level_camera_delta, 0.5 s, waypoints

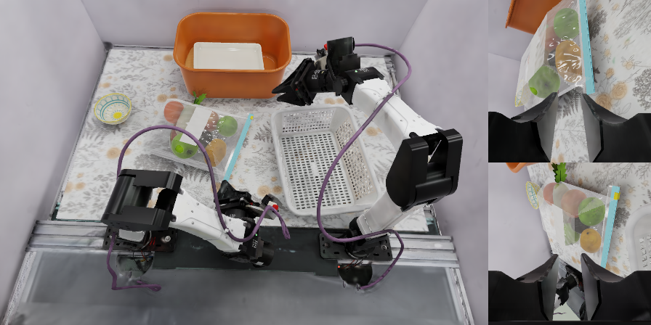R 112 636 548, -69 57 45, 55 81 -21, 25. L -25 747 309, 10 16 98, 53 83 -19, 28. Camera 853, 2 89 46, 100 -2 0

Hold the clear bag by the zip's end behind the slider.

R500499501500501500501 L499479499501502502501
